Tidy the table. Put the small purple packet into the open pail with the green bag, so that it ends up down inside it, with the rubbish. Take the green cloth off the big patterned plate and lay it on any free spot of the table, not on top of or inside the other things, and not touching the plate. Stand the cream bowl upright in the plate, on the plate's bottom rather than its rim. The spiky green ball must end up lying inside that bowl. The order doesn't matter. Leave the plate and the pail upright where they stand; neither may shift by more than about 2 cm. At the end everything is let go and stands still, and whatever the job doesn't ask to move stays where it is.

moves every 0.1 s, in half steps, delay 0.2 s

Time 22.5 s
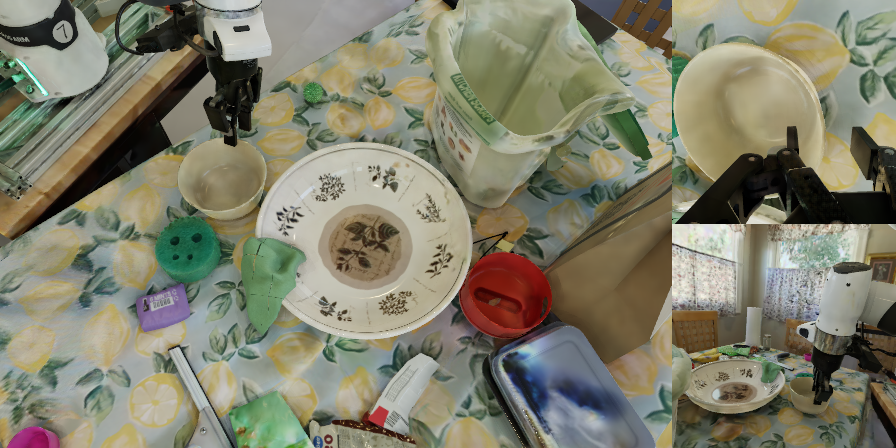C563 R457659372490595471537530588044e399502403

R510534486
R510524488
R511514490
R511508490
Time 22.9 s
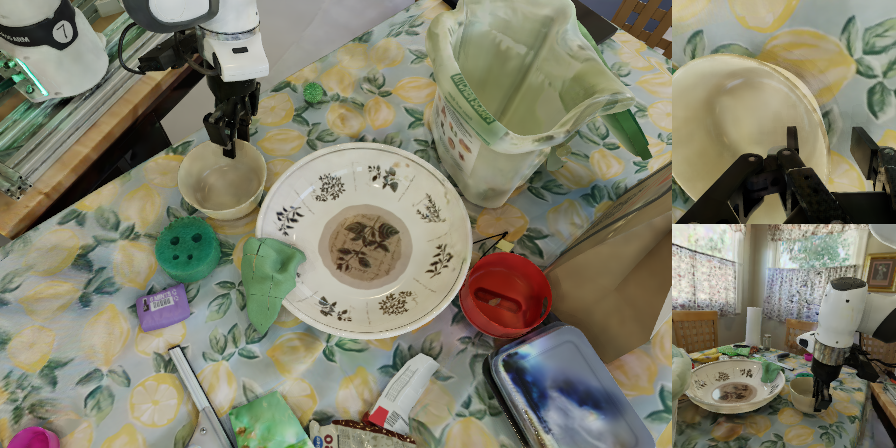C563 R456665371490596473537529588044e405505397

R510504492500500500494
R510504492500500500494
R507502491500500500460
R507502491498500501462
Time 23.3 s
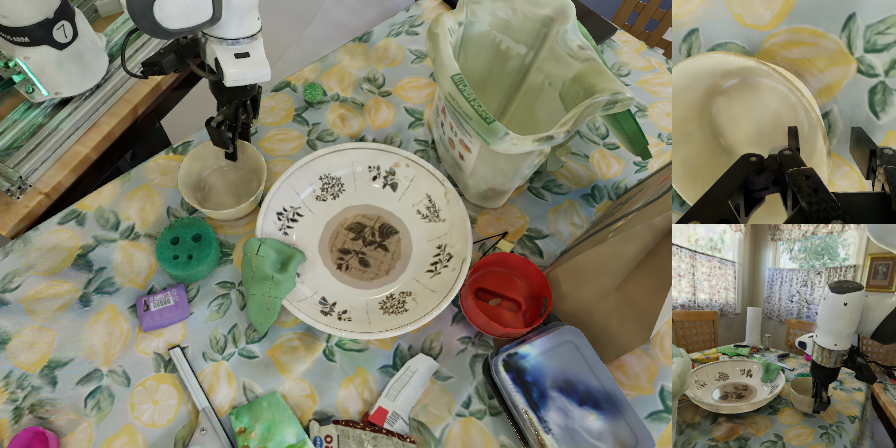C563 R457666371490596473537529588041e406505396

R506502493498500501465
R505502496500498500475
R502502499500498500484
R500502500500498500494
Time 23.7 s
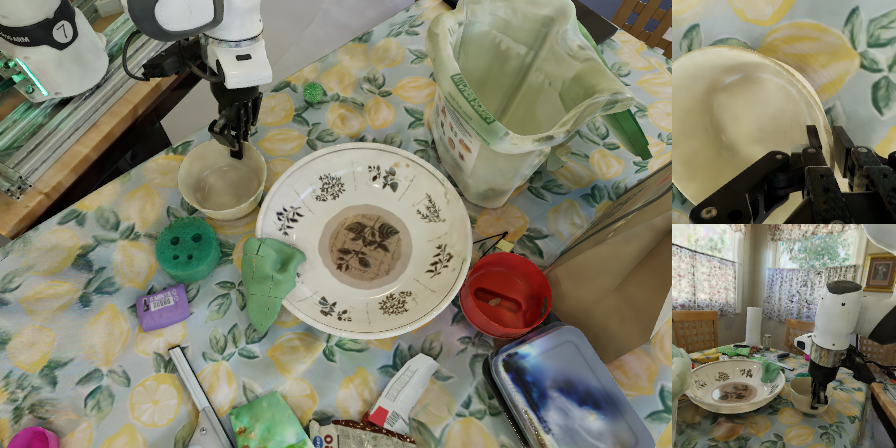C563 R457666370490596473538529588006e406506395

R501500502500500500495
R501500502500500500495
R501500502500500500495
hold
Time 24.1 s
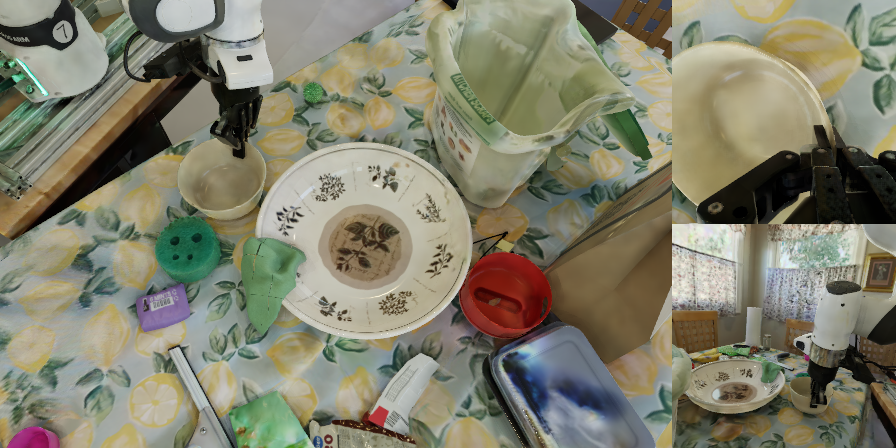C563 R458666370490596472537529588005e406506395

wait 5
R501496502
R501492502
R501486502
R500478500
R501472502
R498464501
R497462499
R497458497
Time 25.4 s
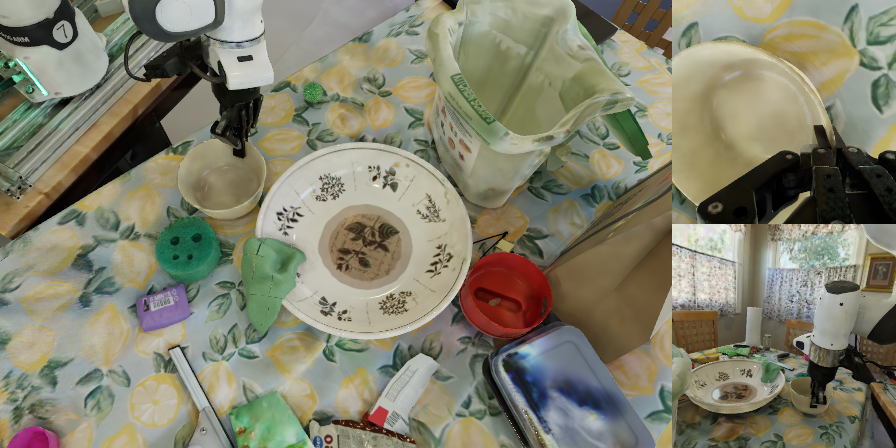C563 R458666370490596473538529588005e406506396

R493464498
R489468498
R487472498
R487476498
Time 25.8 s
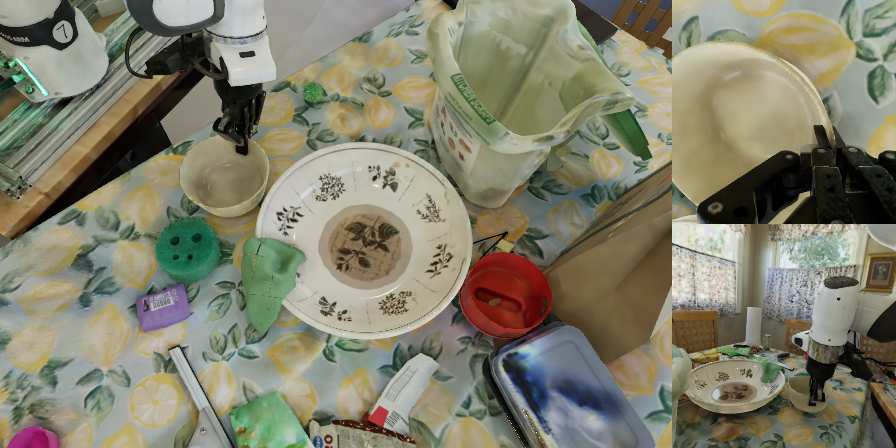C563 R459664370491596474538528588005e405505397

R487476498
R487476498
R488478496
R489482493
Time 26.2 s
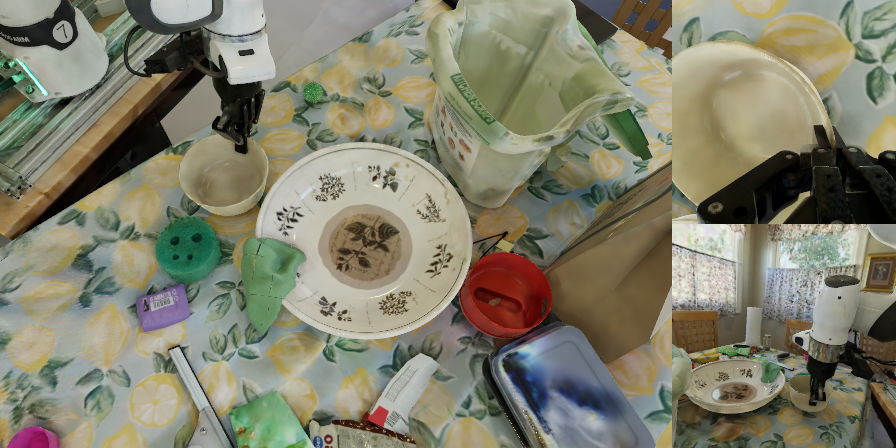C563 R459663371491596474538528588005e404504398

R491488493
R493496494
R499502496
R502504499
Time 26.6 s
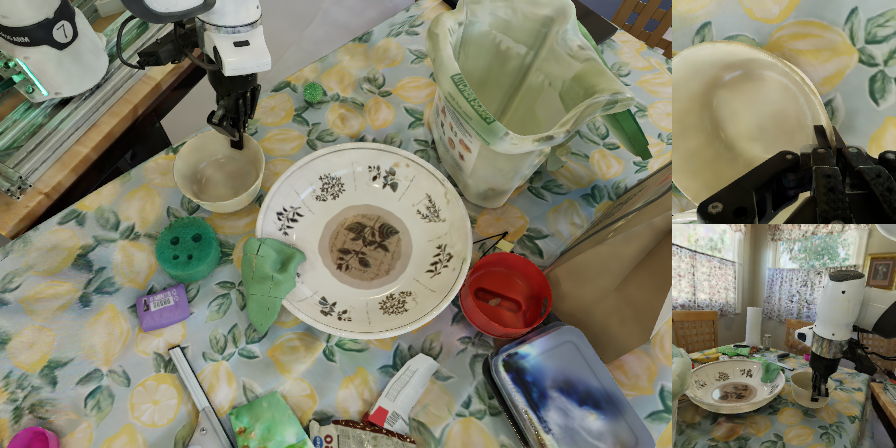C563 R457661370490596472537529588005e402503400

R504506501
R504504501
R504504501
R504504501
R504504501
R504504501
R504504501
R504504499
R504504499
hold
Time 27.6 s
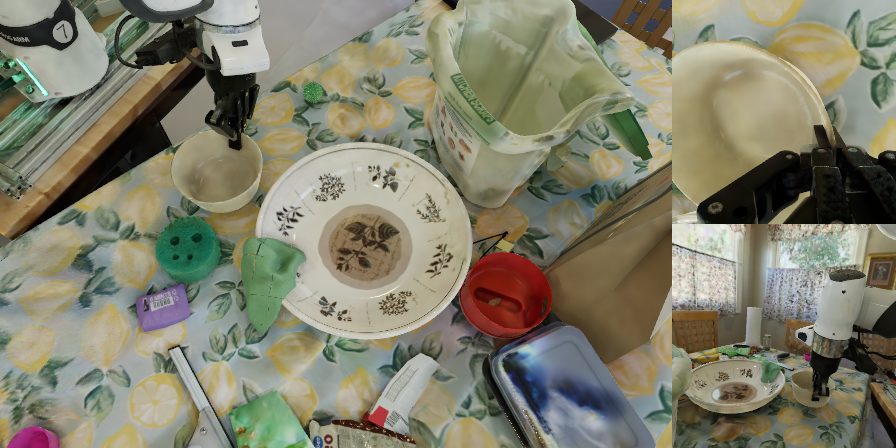C563 R457661370490596472537529588005e401503400

hold
hold
hold
hold
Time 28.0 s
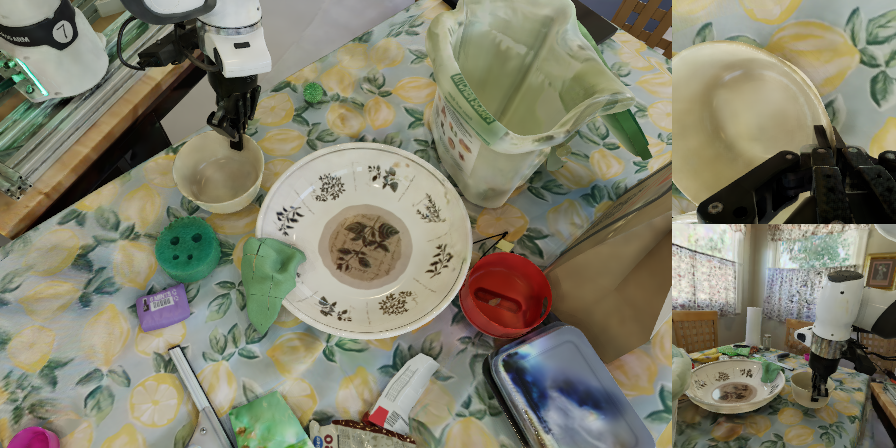C563 R458661370490596473537529588005e402503399

hold
R497482499
R497464499
R499442498
R497424499
R497412497
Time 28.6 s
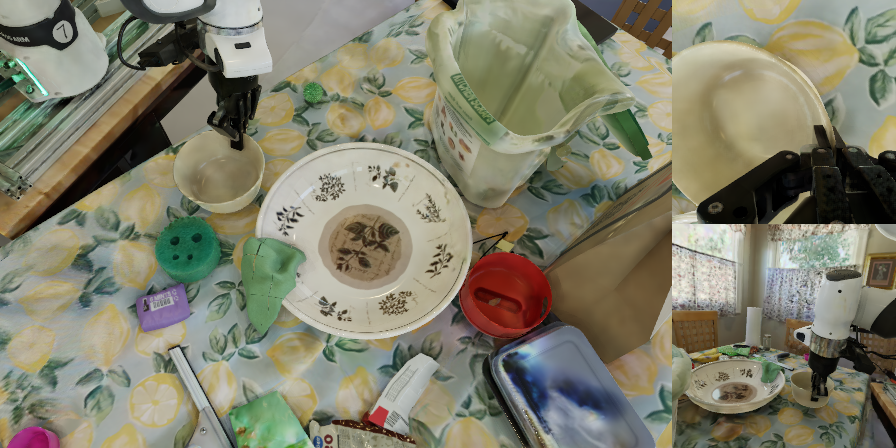C563 R458659370489596474538528588005e400502401

R494406496496496499495
R503408490496490499495
R512412487496486499495
R529424481497484499495
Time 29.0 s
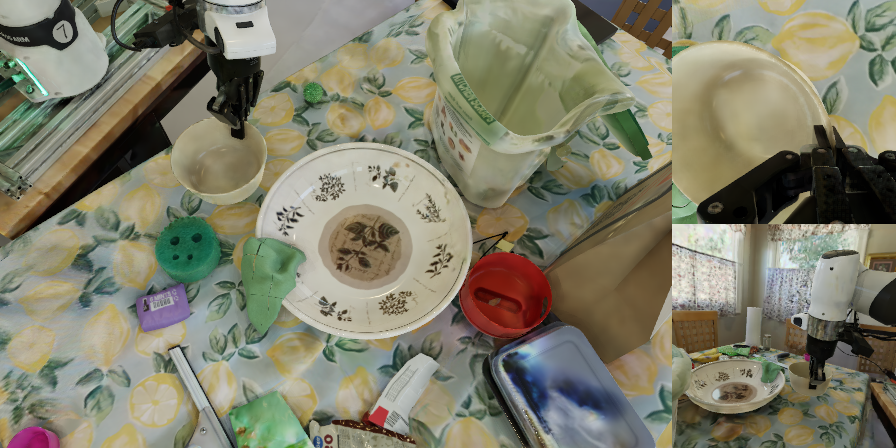C563 R460648368489596474536528589005e393499408

R544436475497484499495
R560450467500484500495
R570464464500484500495
R577478461500484500495
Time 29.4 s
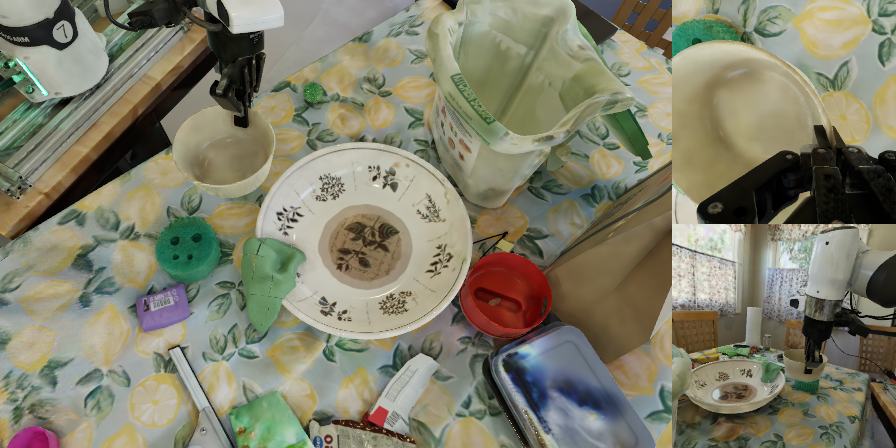C563 R466639364492595471529530591005e389498412

R581490460503484501495
R585500458503482501495
R587506453501482502495
R588512451501482502495
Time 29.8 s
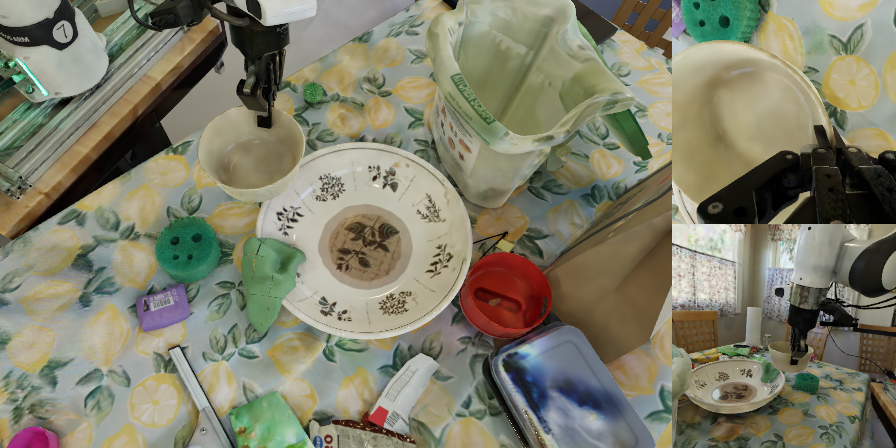C563 R476635360495596471522530593005e393499409

R588514449499482503495
R588518449499482503495
R588522449498482501495
R588526449498482501495
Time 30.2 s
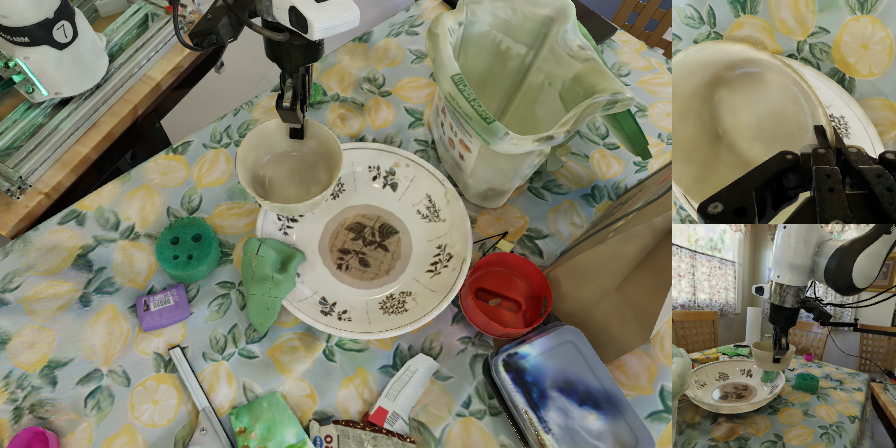C563 R487635355497596471514529595005e399502403

R585530448498482501495
R582540451498482501495
R578548452498482501495
R565558461496482501495
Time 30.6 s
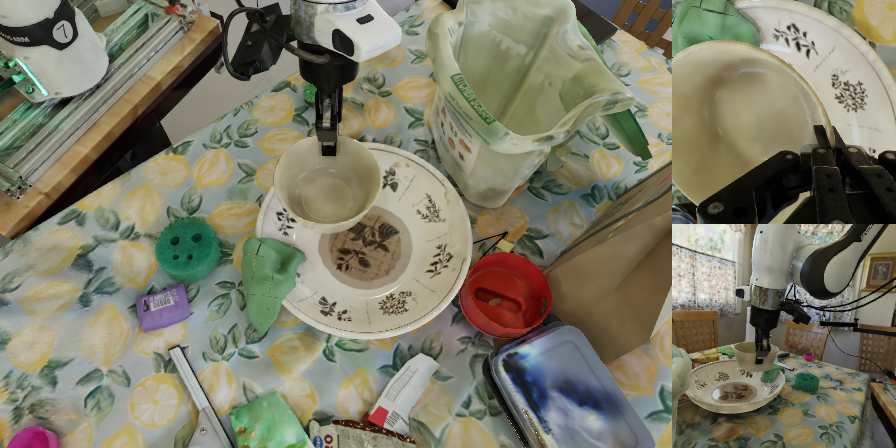C563 R498638349500596472507528596005e407506396

R555564469496484501495
R539572479497488499495
R529574485497490497495
R521562488497494497495
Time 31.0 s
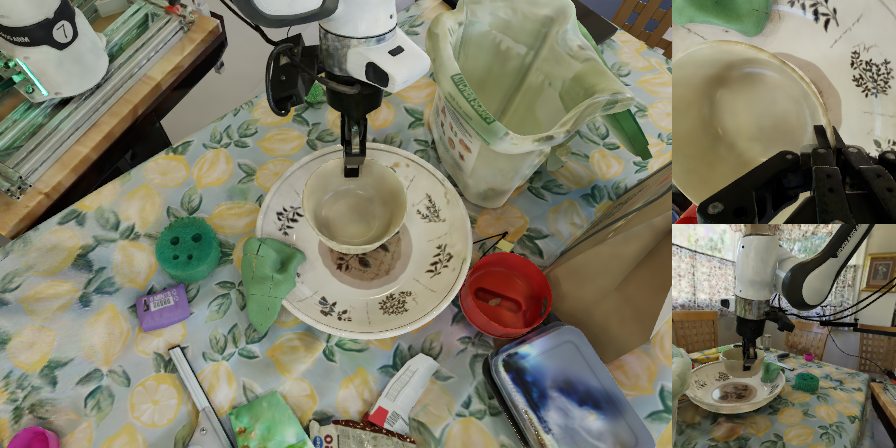C563 R506647345500596472499528596005e416513390

R516554490496496495495
R516544492496500495495
R514536493496500495495
R515530495498500494495
